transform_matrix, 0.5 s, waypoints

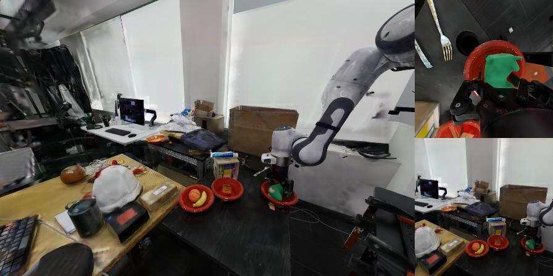R 484 -124 53, -12 -5 -99, -92 37 9, 80. Camera 324 527 565, 70 -62 -36, -66 -75 1
matrix: -0.363 -0.924 -0.122 0.484 -0.927 0.372 -0.054 -0.124 0.095 0.094 -0.991 0.053; gripper: 0.080

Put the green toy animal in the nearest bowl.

matrix: -0.346 -0.932 -0.114 0.484 -0.934 0.353 -0.055 -0.127 0.091 0.087 -0.992 0.053
